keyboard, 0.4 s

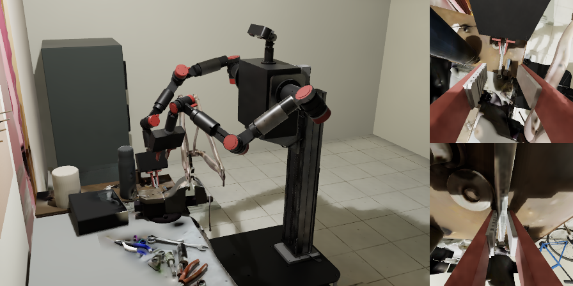R -282 874 1825, 16 93 -33, 89 0 45, 11. L -233 701 1740, -26 88 40, 84 0 54, 37. Camera 889, 0 34 94, 100 0 0

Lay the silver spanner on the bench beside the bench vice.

R> d1 r25 s3 x11
